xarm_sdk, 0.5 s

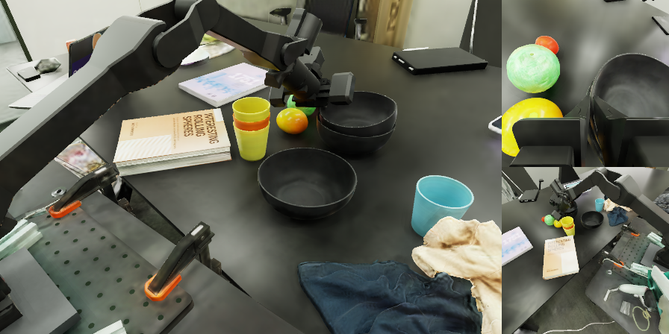R 686 -2 83, 73 -8 -68, 13 -96 25, 2. Camera 52 -338 421, 60 54 -59, 64 -76 -4
arm.set_servo_cartesian([685.7, -1.6, 83.3, 159.7, -44.0, 21.8])
arm.set_gripper_position(19)

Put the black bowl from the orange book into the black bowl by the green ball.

arm.set_servo_cartesian([685.9, -1.9, 89.2, 160.2, -43.6, 21.5])
arm.set_gripper_position(252)
